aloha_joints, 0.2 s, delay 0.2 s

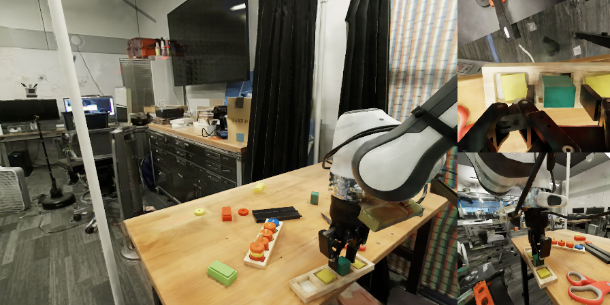R joints -3 -30 -7 -175 -4 146 13, 291 -41 33, 0 0 -100, 32 95 0, 48. Camera 132 468 418, 69 -68 -24, -70 -71 -3
[-0.058, -0.518, -0.119, -3.047, -0.077, 2.546, 0.225, 0.60]

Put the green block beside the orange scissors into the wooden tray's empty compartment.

[-0.058, -0.722, -0.108, -2.974, -0.074, 2.268, 0.233, 0.60]
